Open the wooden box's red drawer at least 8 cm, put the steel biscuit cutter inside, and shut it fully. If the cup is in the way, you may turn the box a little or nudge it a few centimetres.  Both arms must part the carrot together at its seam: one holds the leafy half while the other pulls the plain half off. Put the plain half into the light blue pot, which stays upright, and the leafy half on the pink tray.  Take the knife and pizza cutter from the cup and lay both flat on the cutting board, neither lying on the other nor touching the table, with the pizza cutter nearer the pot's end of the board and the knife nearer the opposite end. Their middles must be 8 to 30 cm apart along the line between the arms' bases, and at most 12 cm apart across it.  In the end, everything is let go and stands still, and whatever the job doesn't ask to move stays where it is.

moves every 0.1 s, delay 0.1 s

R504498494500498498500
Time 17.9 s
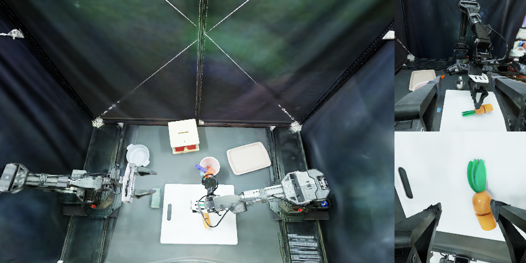C565 R510762278477597505597523502062 L464707295600492502501492400062

R508496488500496496500
R507495487500495496500
R505493488500494495500
R501492490500494495500
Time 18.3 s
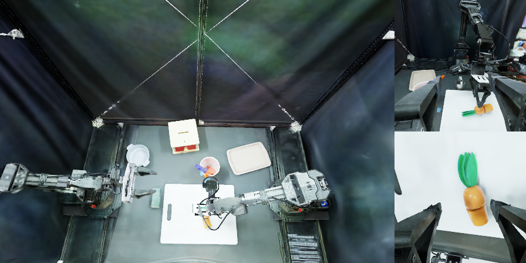C565 R513762275483598505598517506062 L464707295600492502501492400062

R500493492499494496500
R500493491499494496500
R500494492499492493500
R501495492500489491500
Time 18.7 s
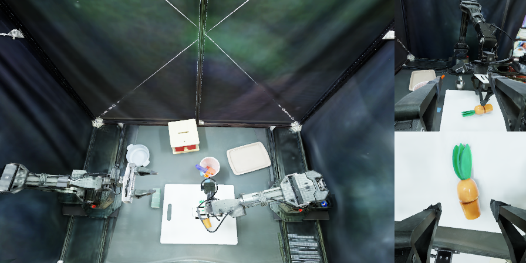C565 R515761272490599503599509513062 L464707295600492502501492400062

R499495494500492494500
R498495495499494495500
R497495496499494495500
R496495498499495497500
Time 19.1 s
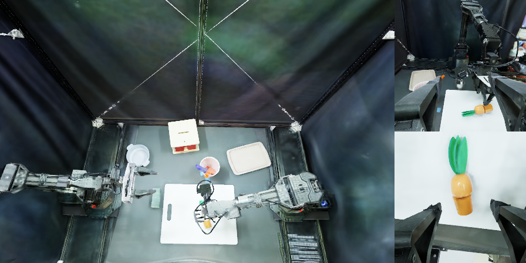C565 R516762270500600502597499523062 L464707295600492502501492400062

R495495500
R495495500
R495495500
R495495500
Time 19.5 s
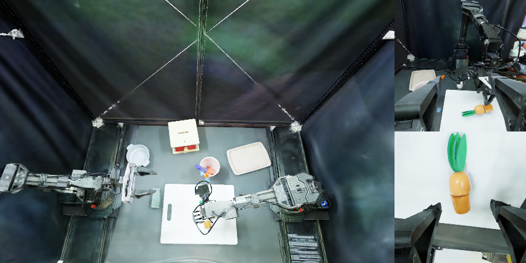C565 R516762269503600502597497526062 L464707295600492502501492400062

R496496501
R498497501
hold
hold
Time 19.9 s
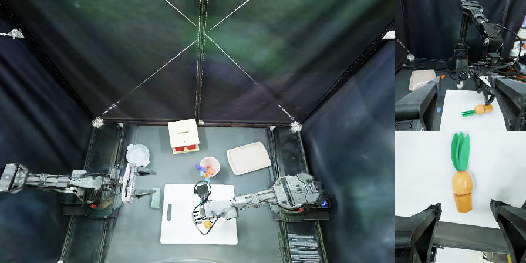C565 R515761269502600501596498526062 L464707295600492502501492400062

hold
R499510501500499500500 L504504495498502503500
R498521502500497500500 L507507489496504506500
R499531502500496499500 L513512481493506511500
R502535503501497499500 L518512476490508514500
R504532504 L519513472490509516500
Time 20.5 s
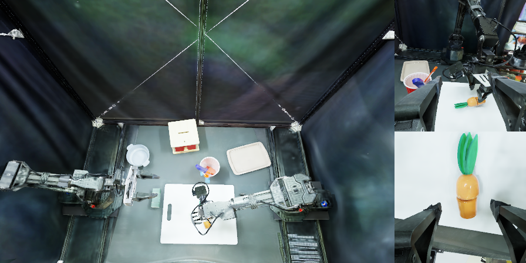C565 R513766269500600501595499530062 L467711290600503496497485401062

R504527504 L519514471490508516500
R505525504 L517515468491508517500
R505524503 L516516467491507518500
R505517504 L514516467491506519500
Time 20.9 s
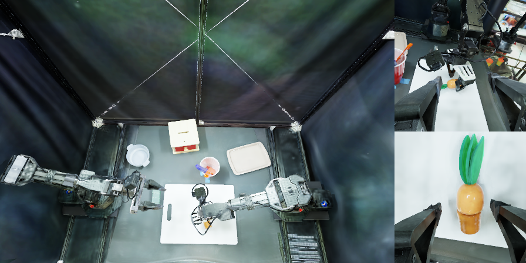C565 R513774269500600501595500531062 L472718280596524485492472404062

R505510504 L512516467491505519500
R506507504 L510516466492504519500
R506506504 L509516466494504519500
R506506504500499498460 L506516467496504519500
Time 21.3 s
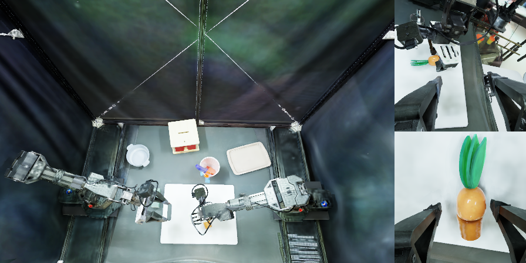C565 R513776269500600501595500531062 L475727268585546475496458409062

R504505502500499498460 L505516468496503519500
R502502501500500499460 L504516468497501519500
R501501501500500499462 L503517469498500520500
R501501501500500499462 L502518471501499520500
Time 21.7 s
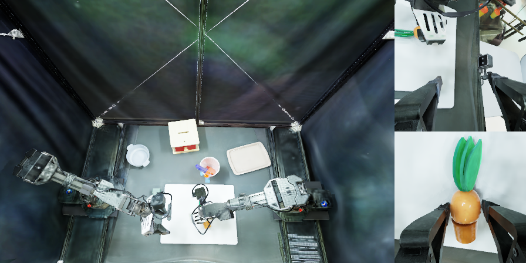C565 R514777269501600501595499532039 L476735257569566471506454411062

R501501501500500500462 L502518475503497519500
R500490500500502500490 L503517479506495517500
R499479499500505500490 L505517483509493516500
R496474498500512500490 L507515488512491513500
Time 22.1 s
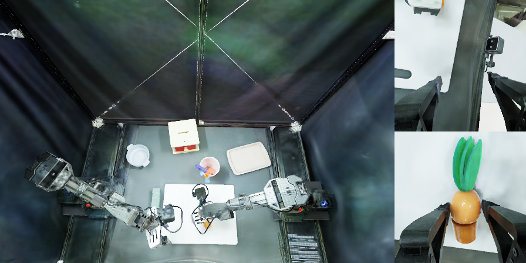C565 R515777270503600502595497531039 L476745248550583478522462410062

R489470495500517503490 L510513493514490511500
R488472495500520504490 L513510498515489507500
R489475495500521504490 L516507501516488504500
R491477495500521504490 L518504503517487501500
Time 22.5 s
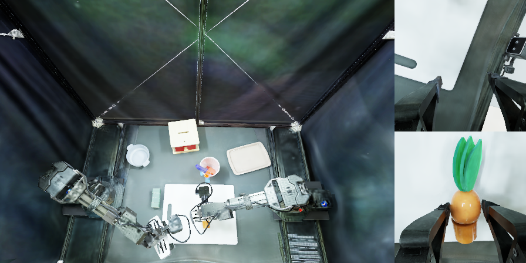C565 R515773270506600502599494509039 L478753246538593499539483410062

R492478495500521505490 L520500503517487498500
R493479495499521505490 L521497504518487495500
R493479495499521505490 L522494504517487493500
R493480495500521504490 L522491504517488491500
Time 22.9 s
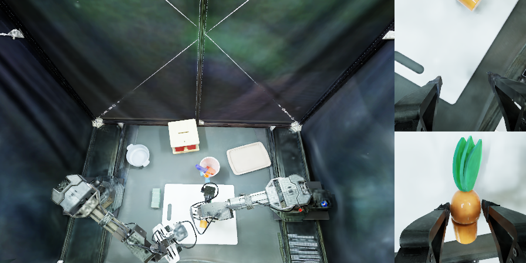C565 R515770270506600502598494481039 L483757246535590526554503416062

R493480495500521504490 L523489503516488489500
R493480494500517504490 L523487501516488487500
R493481495499513504490 L522486500515488485500
R494483494499507504490 L520484499514489484500
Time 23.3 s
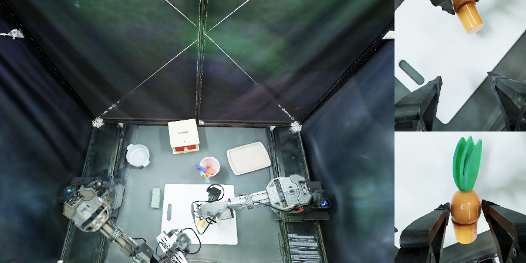C565 R515768271506600501590495457039 L490758246538578549567513427062

R494484495499503504490 L518483499512490485500
R494485495499501504490 L514483498509493488500
R494485495499500505490 L512483498507494488500
R493485494499500505490 L511483497507494487500
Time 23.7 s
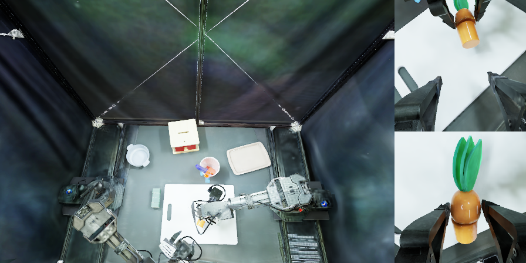C565 R515768270507600501588495453039 L494758245542565564576514437062

R494487494499500504490 L511482497507493487500
R496490496 L508483497504495490500
R497494496 L508483497504495490500
R499497497 L509483498505495489500
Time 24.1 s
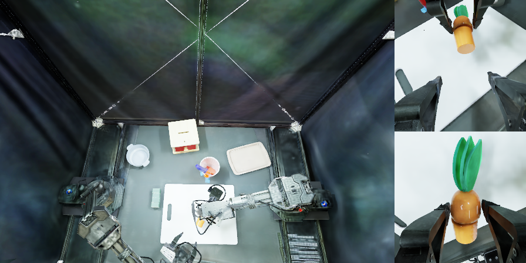C565 R514765270504600500588497452039 L496758244543555572581511443062

R499498498 L507483498503496491500
L504483499501498494500
L503484499499499495500
L504484500499499496500
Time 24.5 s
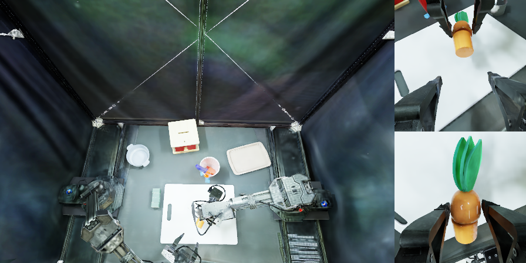C565 R514764269503600500588498452039 L497758243544549576584509446062

L503484499499499496500
L503485500499500496500
L502487500499500497500
L501489500
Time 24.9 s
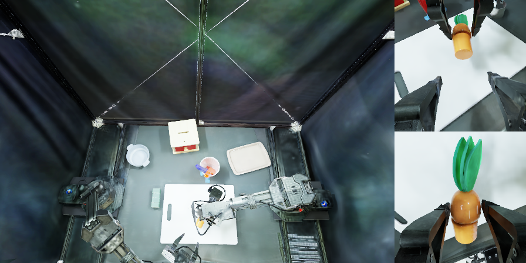C565 R514764269503600500588498452039 L498757243544548576584508446062

L501491500
L501494500
L501497500
L500499500
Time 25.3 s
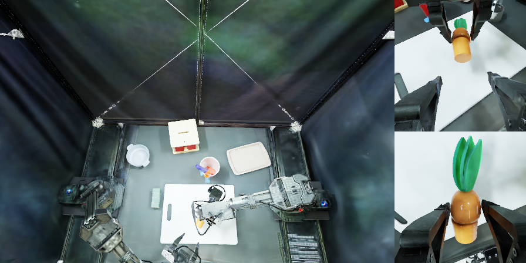C565 R514764269503600500588498452039 L498755243545548575584506446062

hold
hold
hold
hold
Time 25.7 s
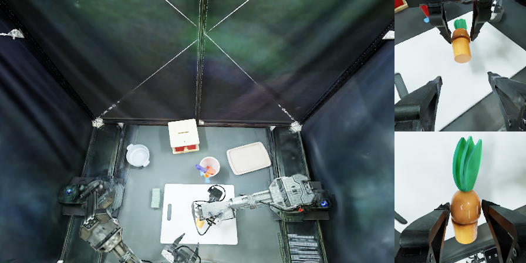C565 R514764269503600500588498452039 L498754243545548575584505446062

L505506508500500500494
L510510517500500500494
L515516527
L518519536
L517520536
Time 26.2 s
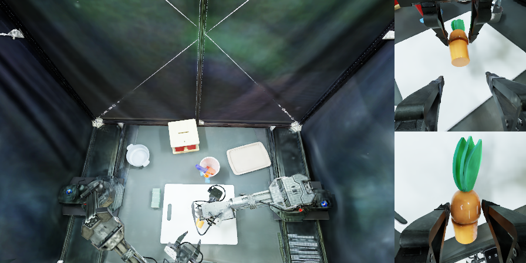C565 R514764269503600500588498452039 L502757247546548574584504445056

L515520533
L511518526
L508517522
L506518519502499502500
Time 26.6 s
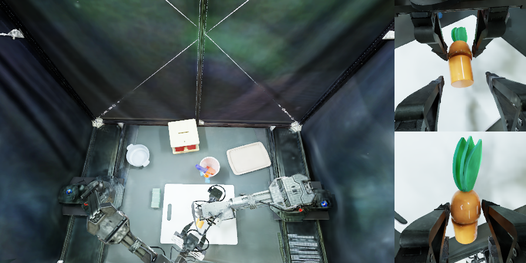C565 R514764269503600500588498452039 L507760256546548574584502446056

L506519519502499503500
L503516514502499503500
L500513511502499503500
L498512507502499503500
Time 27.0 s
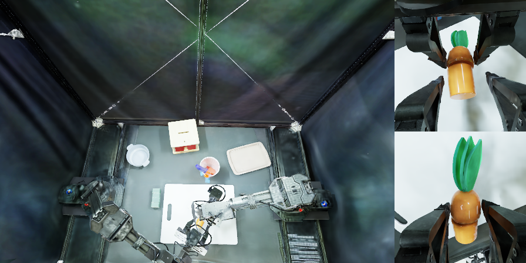C565 R514764269503600500588498452038 L510762260546548574584502446056

L497512506502500503500
L497511505502500503460
L497511505502500502460
L498508505501499502460
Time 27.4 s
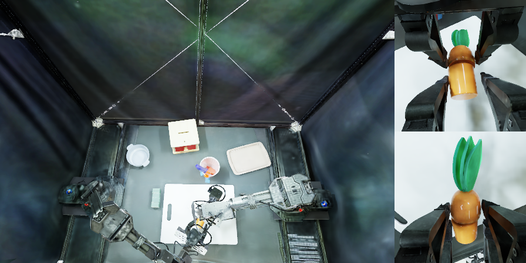C565 R514764269503600500588497452038 L509763260546548575584503446038

L499507504501500502466
L499507503500499501466
L499507503500499501466
L496507497
L492507491
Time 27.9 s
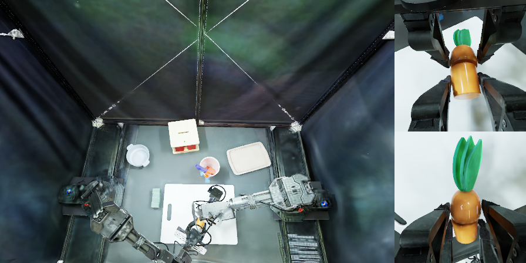C565 R514764269503600500588497453038 L509763261546547575584504446034

L489507485
L486506479
R511495509 L477503486497501503490
R520490518501499499490 L469499493495503505490
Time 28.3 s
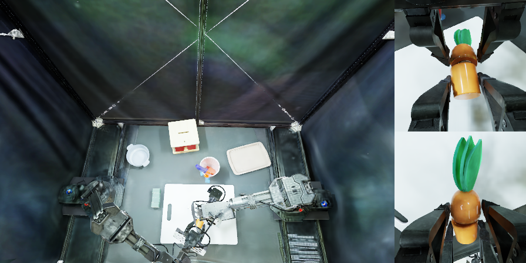C565 R513764269502600500588498453038 L507764259544547576585505447034

R526486526 L472490512493504504490
R528487532501499499490 L476484527492503503490
R529488534 L478486534492503504490
R522493525 L485490526494501503490
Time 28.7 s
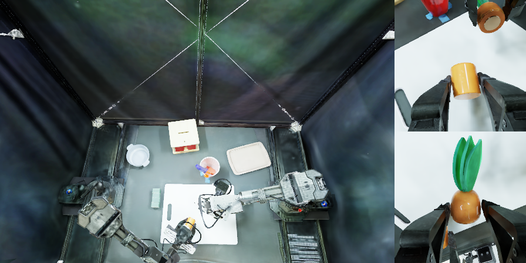C565 R521757276500600500589500455038 L497763262545555570582506443034

R523496525 L485492526495502503490
R527497528500499497490 L481491527495503504490
R530495534 L479490533494503504490
R524498527 L484492526495502503490
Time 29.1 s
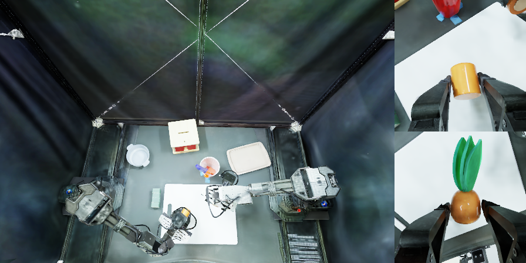C565 R528753284500600500590500456038 L491759272545561565580506440034

R523501527 L483493525494502503490
R526504529500499498490 L480494528494503505490
R529503535 L478492533494503505490
R523504528 L484495526495501503490
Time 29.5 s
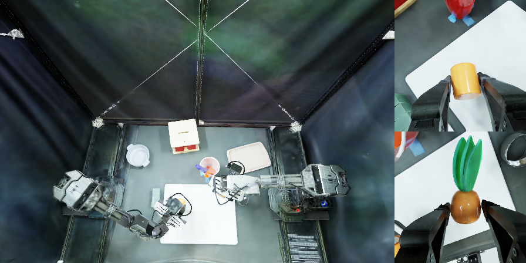C565 R536751294500600500590500457038 L485756283544568559577505437034

R522507527 L483497525495501503490
R525510529500499497490 L479498526495502505490
R528511535 L477496532494502505490
R522510528 L482498524495501503490
